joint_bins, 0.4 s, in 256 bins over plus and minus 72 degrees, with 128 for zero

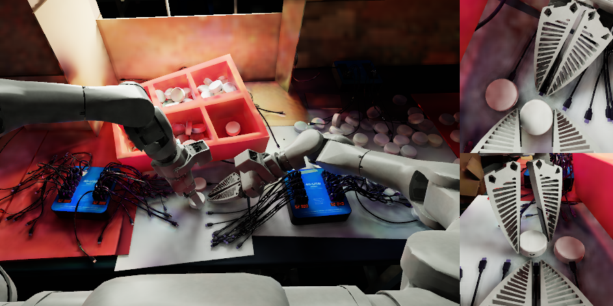R joints -29 -48 -88 -80 40 5 50, 462 24 17, -6 81 -58, 100 8 0, 8. L joints -10 41 114 -108 -98 57 10, 452 73 32, 10 -18 -98, -87 -49 0, 47. Camera -34 -32 801, 65 0 -76, -2 -100 -2

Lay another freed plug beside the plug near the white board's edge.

129 127 128 126 128 127 128 0 128 128 128 128 128 128 128 79
